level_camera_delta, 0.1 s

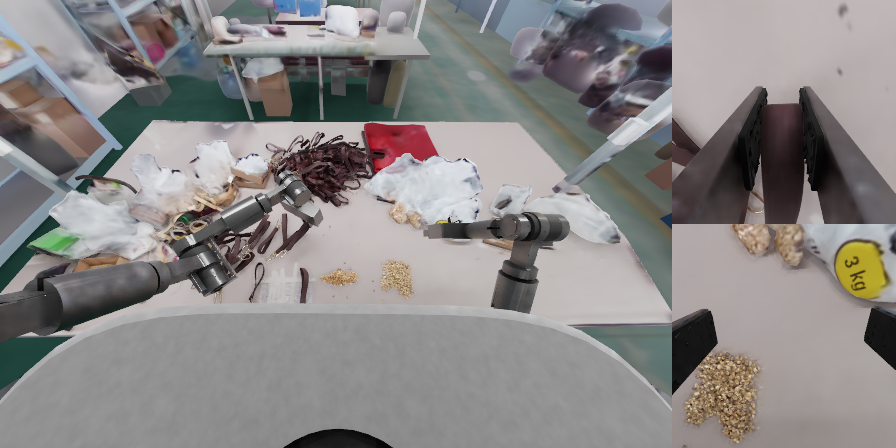R 381 644 415, -1 86 50, 100 1 0, 94. L -109 766 542, 12 98 17, 84 -1 -54, 18. Base. Head 0 55. Camera 846, 1 82 58, 100 -1 0

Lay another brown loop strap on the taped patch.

R500500500 L493475478500485501482
